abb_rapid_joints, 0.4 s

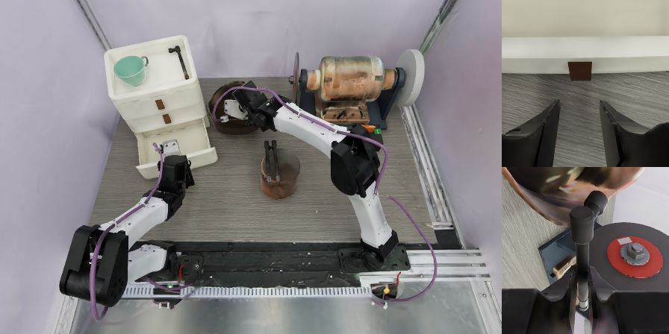R joints 42 125 110 -37 32 -55, 471 -31 156, 74 -4 -67, 67 -6 74, 11. L joints -15 66 20 7 -24 -16, 294 283 52, 80 19 -57, 22 -98 -1, 37. Camera -175 30 909, 49 2 -87, -4 -100 -4
T_ROB_R: MoveAbsJ [42.3,124.5,110.1,-37.2,31.7,-54.6], vmax, fine, tool0;
T_ROB_R: g_MoveTo 11.0;
T_ROB_L: MoveAbsJ [-15.2,65.7,20.2,7.2,-23.7,-16.3], vmax, fine, tool0;
T_ROB_L: g_MoveTo 37.4;

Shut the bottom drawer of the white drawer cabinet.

T_ROB_R: MoveAbsJ [42.4,124.9,110.1,-35.8,35.7,-55.6], vmax, fine, tool0;
T_ROB_R: g_MoveTo 0.0;
T_ROB_L: g_MoveTo 38.2;
